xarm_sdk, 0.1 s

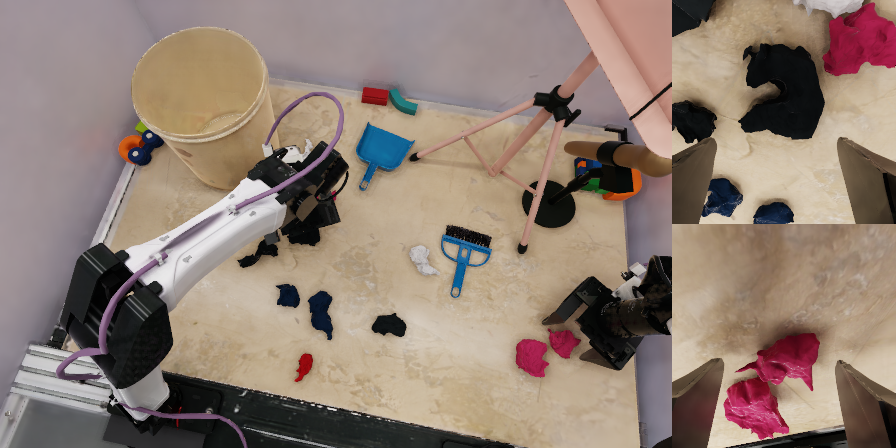R 255 -423 24, 0 0 -100, -62 -79 0, 81. L 365 127 64, 28 18 -94, 49 -87 -2, 88. Camera 147 10 755, 32 6 -94, 19 -98 0
right.set_servo_cartesian([255.1, -423.1, 23.8, 179.9, 0.0, -38.1])
right.set_gripper_position(760)
left.set_servo_cartesian([365.2, 126.9, 64.3, -178.8, -19.2, 29.1])
left.set_gripper_position(831)

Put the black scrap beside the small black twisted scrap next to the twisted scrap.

right.set_servo_cartesian([253.8, -422.2, 21.8, 179.9, 0.4, -38.2])
right.set_gripper_position(767)
left.set_servo_cartesian([363.6, 127.0, 64.6, -178.9, -19.2, 29.2])
left.set_gripper_position(844)
